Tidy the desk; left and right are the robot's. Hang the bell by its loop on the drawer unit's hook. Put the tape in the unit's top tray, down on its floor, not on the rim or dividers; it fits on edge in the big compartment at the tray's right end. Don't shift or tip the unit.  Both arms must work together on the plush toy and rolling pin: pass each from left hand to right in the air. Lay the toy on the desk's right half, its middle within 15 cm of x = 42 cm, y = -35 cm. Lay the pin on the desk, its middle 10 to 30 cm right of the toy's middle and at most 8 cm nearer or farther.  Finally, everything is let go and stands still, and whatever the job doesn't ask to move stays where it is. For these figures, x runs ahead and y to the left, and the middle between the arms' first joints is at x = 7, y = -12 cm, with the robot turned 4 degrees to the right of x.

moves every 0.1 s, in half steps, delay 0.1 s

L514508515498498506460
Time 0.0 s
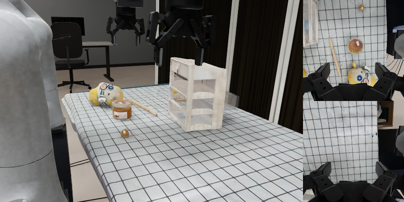C517 R514521381496600501405496468085e405434342 L476520498498600497405497468085e366434463

L525516532494496511460
L554534564489492526460
L582552592483488541470
L607570618481488553486
L626582636481490561495
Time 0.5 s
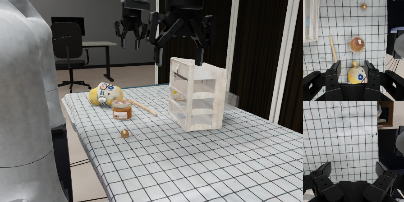C517 R514521381496600501405496468085e405434342 L481522505491599493407489464043e379430467

L638590644486494559500
L641590647491498554500
L638586644501502545500
L633576640508506537500
L632566638519510526500
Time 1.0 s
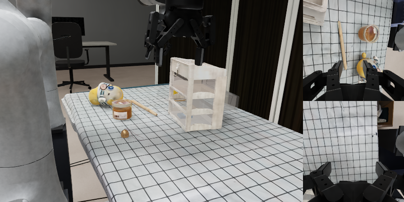C517 R514521381496600501405496468085e405434342 L505538528463592485417460461040e428433486

L630562637526512516500
L629560634538514505500
L627560632548514496500
L621558619556514486500
L615556606560516479500
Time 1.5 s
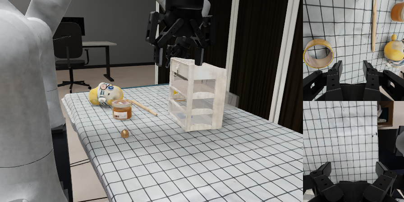C517 R514521381496600501405496468085e405434342 L529550552460591507415466460040e453450496

L597546585559514476500
L580538568555512475500
L554528551543510479500
L532522537534506482500
L509514522522504491500
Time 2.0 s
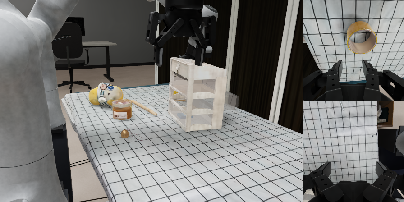C517 R514521381496600501405496468085e405434342 L547558566478589539408494461040e460457494

L497508516514502496500
L490504509509500499500
L491502507506500500500
L490504505506500500500
L490504505506500502500
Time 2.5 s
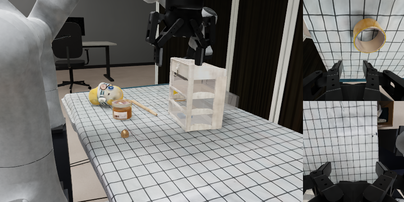C517 R514521381496600501405496468085e405434342 L549559568481588544408500461040e461457493

L491504501
L494502500
hold
hold
hold
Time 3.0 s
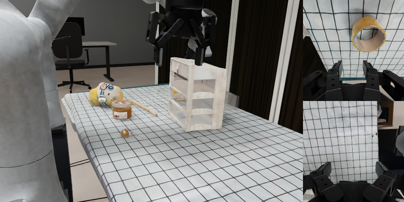C517 R514521381496600501405496468085e405434342 L548560569480586546408500461040e461457493

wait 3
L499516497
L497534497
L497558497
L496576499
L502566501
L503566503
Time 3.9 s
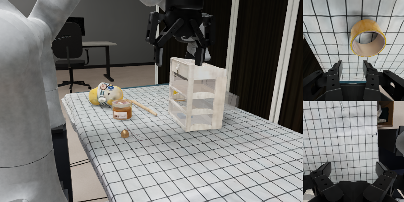C517 R514521381496600501405496468085e405434342 L546566568481587546408500461040e462458493

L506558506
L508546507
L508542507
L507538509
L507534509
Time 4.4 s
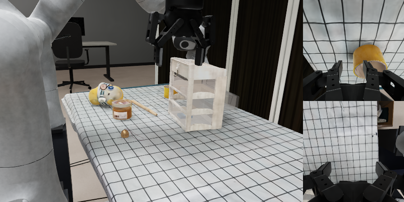C517 R514521381496600501405496468085e405434342 L546574567480587546408500461040e464462494

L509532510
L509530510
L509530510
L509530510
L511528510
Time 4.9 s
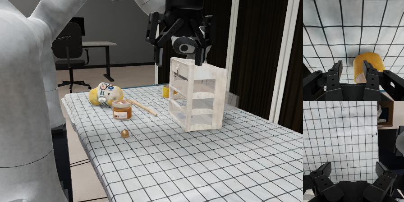C517 R514521381496600501405496468085e405434342 L546578567480587546408500461040e465464494

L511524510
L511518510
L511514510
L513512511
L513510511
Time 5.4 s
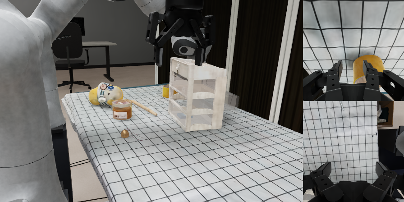C517 R514521381496600501405496468085e405434342 L545580567480587546408499461040e466465494

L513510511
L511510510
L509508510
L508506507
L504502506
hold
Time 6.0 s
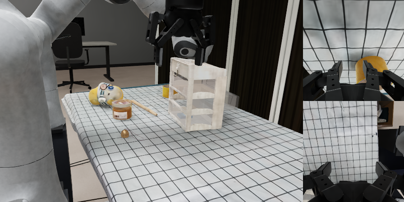C517 R514521381496600501405496468085e405434342 L547582568481586547408500461040e467467494

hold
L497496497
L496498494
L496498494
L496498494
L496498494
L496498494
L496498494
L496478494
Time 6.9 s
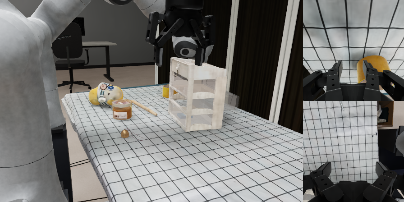C517 R514521381496600501405496468085e405434342 L547582569481586547408500461040e467467495

L497458497
L490420503500504500500
L486390510498510499500
L471390522496540499500
L453404530496568501500
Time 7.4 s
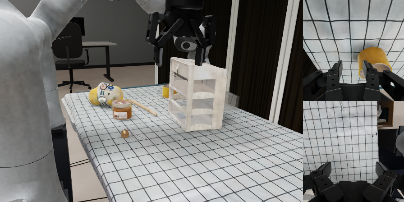C517 R514521381496600501405496468085e405434342 L548572570482586548407501464040e464462495

L440434532496576501500
L434458525494572500500
L443478512496556501500
L458486500496542499500
L476494489498526499500
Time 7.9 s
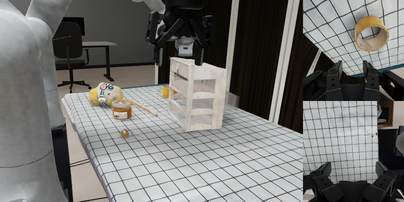C517 R514521381496600501405496468085e405434342 L541559579501586551400500503040e452449497

L489498483498516499500
L497500484499510497500
L498500489499508497500
L496498492499506497500
L493498495
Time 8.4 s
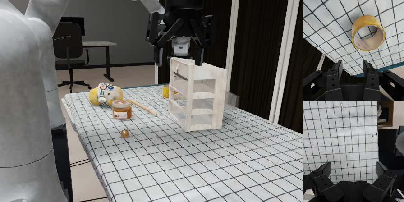C517 R514521381496600501405496468085e405434342 L540559578505586550401499511040e449447497

L492498497
L492496499
L493496502
L497498503
hold
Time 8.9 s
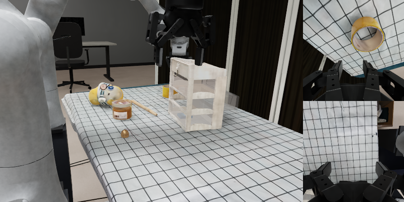C517 R514521381496600501405496468085e405434342 L539559577507587550401500513040e448446497

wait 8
L504520501
L504538499
L504564499
L504580499
L504566499
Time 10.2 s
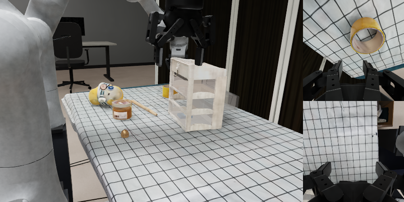C517 R514521381496600501405496468085e405434342 L538563577507587550401500515040e449448498

L506560500
L510550501
L511536504
L513532505
L514528507
